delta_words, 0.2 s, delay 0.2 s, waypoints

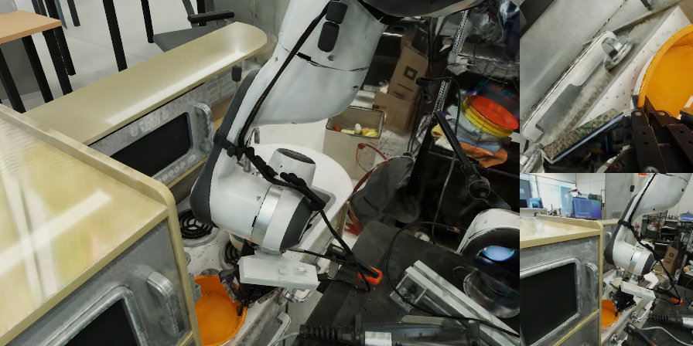R -36 694 455, -28 93 -25, -94 -32 -14, 4. Camera 740, 0 61 79, 100 0 0

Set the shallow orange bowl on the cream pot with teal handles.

R right 10 up 70 away 20 tipaway 0 close 4
